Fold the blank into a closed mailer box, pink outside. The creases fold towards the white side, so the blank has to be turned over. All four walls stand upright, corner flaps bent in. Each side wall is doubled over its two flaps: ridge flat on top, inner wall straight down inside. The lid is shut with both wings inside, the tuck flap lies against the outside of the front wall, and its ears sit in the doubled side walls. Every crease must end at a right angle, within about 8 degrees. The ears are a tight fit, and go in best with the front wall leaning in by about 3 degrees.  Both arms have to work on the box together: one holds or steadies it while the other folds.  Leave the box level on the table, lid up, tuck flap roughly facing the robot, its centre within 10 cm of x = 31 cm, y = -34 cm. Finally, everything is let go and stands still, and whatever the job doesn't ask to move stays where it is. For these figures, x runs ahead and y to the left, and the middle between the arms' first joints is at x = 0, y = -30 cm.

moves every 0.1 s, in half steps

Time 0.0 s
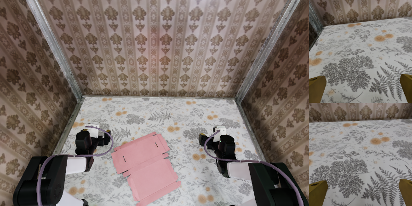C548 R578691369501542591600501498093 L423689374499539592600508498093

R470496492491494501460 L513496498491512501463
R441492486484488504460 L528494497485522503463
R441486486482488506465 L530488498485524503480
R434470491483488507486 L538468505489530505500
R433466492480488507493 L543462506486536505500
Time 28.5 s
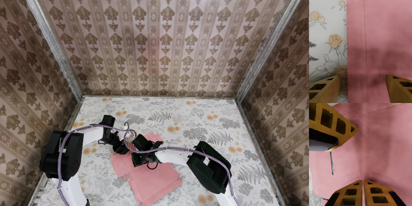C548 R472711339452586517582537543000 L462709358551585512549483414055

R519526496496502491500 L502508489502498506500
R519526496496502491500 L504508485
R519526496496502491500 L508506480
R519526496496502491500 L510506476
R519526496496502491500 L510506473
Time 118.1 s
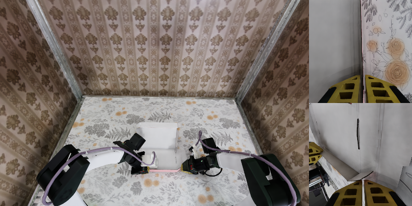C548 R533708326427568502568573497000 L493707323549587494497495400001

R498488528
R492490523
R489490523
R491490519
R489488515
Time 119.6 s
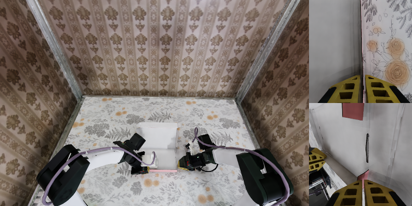C548 R529708330427568501568573497000 L493707323549587494497495400001

R497492512
hold
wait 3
R510486503513500493500
R519472506525500487500
R529460509538500480540
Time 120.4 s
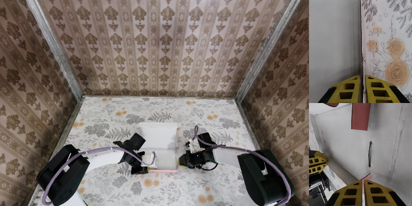C548 R530705333428569506570572501007 L493707323549587494497495400001

R533452508545498477540
R537460503545498473529
R538476498539498469505
R536482501537498469500
R533482508538498468500
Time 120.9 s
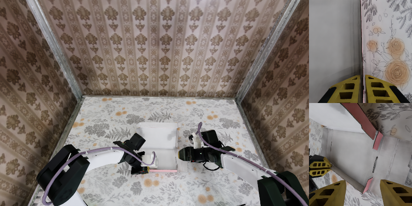C548 R534694339437572528577560521043 L493707323549587494497495400001

R529484516539500469500
R524482522541500468500
R517482530547500469500
R509478540549500469500
R504476546552500473500
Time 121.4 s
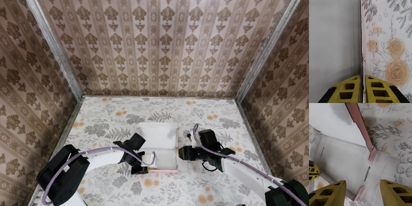C548 R534691343448574542585541534043 L493707323549587494497495400001

R501476546550502477500
R504478544546504479500
R508484531536504484500
R508488529529504486500
R506490525528504487500
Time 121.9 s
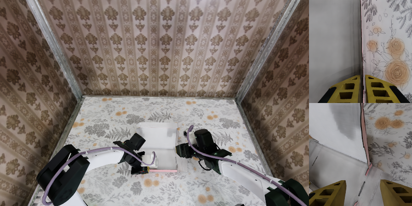C548 R532688348454570555588526540043 L493707323549587494497495400001

R503492525528502487500
R502494523526502489500
R505498524525502487500
R505500521523504488500
R508500514517504490500
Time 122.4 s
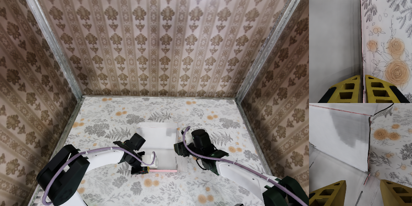C548 R531686352456566561588519543043 L493707323549587494497495400001

R510502510514504492500
R512502506511504495500
R511502505511502495500
R510504503509502496500
R510504503508502494500
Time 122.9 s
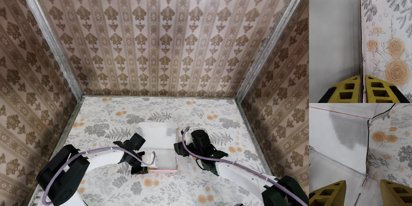C548 R531686352458565564589516543043 L493707323549587494497495400001

R508502501506502495500
R505496504506500498500
R502496503
R501496502
R501494502
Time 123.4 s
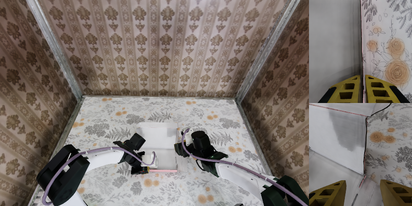C548 R532687353459564565589513543043 L493707323549587494497495400001

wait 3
R497502510
R492506516
R488508521
R488508521
R488502524498500501500
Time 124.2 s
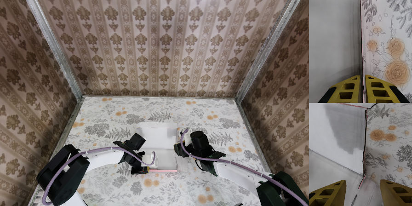C548 R532690353460565564589513543043 L493707323549587494497495400001

R485492528
R482490533
R483490534
R483490534
R487488529
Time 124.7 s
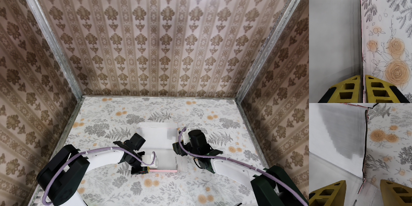C548 R530691356460566564589513543043 L493707323549587494497495400001

R489486525
R489484523
R490484520
R490486520
R490486520
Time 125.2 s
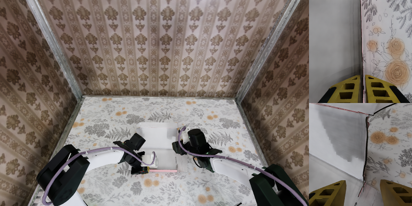C548 R530690357460565564589513543043 L493707323549587494497495400001

R492488516
R496494508
hold
hold
hold
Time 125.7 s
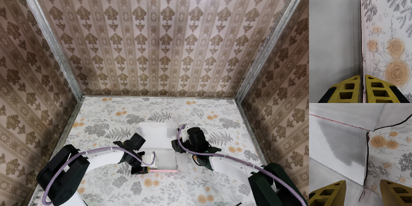C548 R529689359460564565589513543043 L493707323549587494497495400001

R500500500498500501460
R500500500498500501460
R500500500498500501478
hold
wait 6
R499500498501484504499
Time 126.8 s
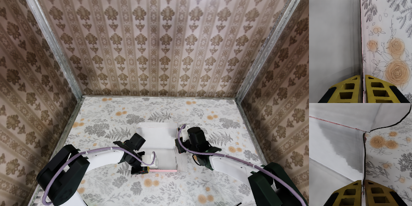C548 R529689359459564565589513543001 L493707323549587494497495400001

R502500499501470509499
R500500497504456512499
R499500496505450514499
R494500495508446514499
R494500495508444514499
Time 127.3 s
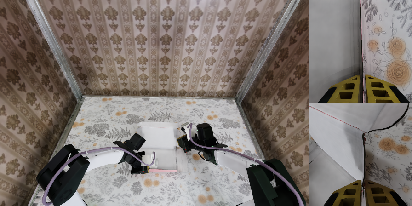C548 R530689359439560552575521563001 L493707324549587495496496400001

R493500493509442513499
R493498490508440514499
R492498486508440514499
R490496483508438514499
R490496480509438513499
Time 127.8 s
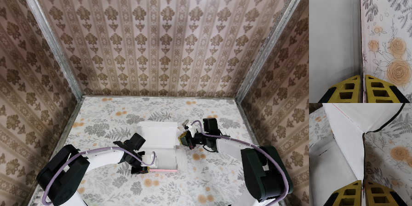C548 R531690361421553531550525583001 L493707324549587495497496400001

R492496479511438515499
R492498476509436513499
R495500472508436514499
R495500469508438514499 L499500496
R498502462506438515499 L498500494
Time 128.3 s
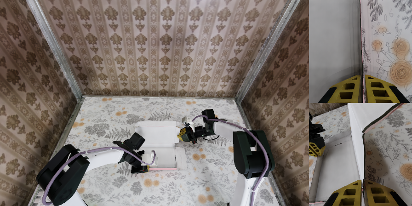C548 R529689363411545507519523595001 L493707325549587496499496400001

R500502458503440515499 L500500493
R503502456501440514499 L499500491
R504498450497456510499 L500502490
R504496448493472507499 L502502489
R505494445488486504499 L502502489
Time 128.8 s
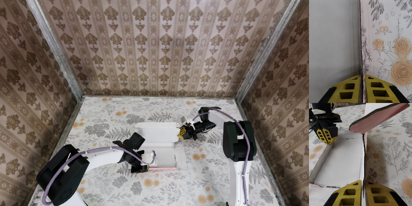C548 R529690364410541484488513598001 L492707325549587497499497400001

R502496452481492501499 L500500490
R498498457478494501499 L500500490
R500498458476496500499 L500500490
R499498461476498500499 L501500492
R500498466476500500499 L501500492
